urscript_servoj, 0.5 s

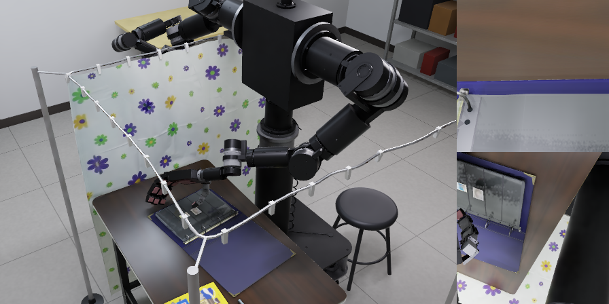R joints 126 -34 48 78 -88 135 151, 171 -556 351, -1 -2 -100, -66 75 -1, 117, tips -37 85 167, 68 210 227, 66 238 202, 64 257 169. L joints 52 110 141 38 117 20 91, 430 -54 82, -26 -25 -93, -92 35 16, 117, tips -31 -93 163, 54 -218 211, 48 -244 186, 45 -261 153. Camera 1128 1295 1386, -46 -68 -56, -83 56 0
servoj([2.1923, -0.5854, 0.8464, 1.3649, -1.5339, 2.3518, 2.6308]) # right
rq_move(0) # right
set_thumb([-0.037, 0.085, 0.167]) # right
set_index([0.068, 0.210, 0.227]) # right
set_middle([0.066, 0.238, 0.202]) # right
set_ring([0.064, 0.257, 0.169]) # right
servoj([0.9079, 1.9237, 2.4645, 0.6656, 2.0444, 0.3467, 1.5808]) # left
rq_move(10) # left
set_thumb([-0.031, -0.093, 0.163]) # left
set_index([0.054, -0.218, 0.211]) # left
set_middle([0.048, -0.244, 0.186]) # left
set_ring([0.045, -0.261, 0.153]) # left

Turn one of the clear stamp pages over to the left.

set_ring([0.063, 0.257, 0.169]) # right
servoj([0.8612, 1.9334, 2.5726, 0.5769, 1.8203, 0.2814, 1.6910]) # left
rq_move(11) # left
set_thumb([-0.032, -0.093, 0.162]) # left
set_index([0.053, -0.217, 0.211]) # left
set_middle([0.047, -0.243, 0.186]) # left
set_ring([0.044, -0.261, 0.153]) # left
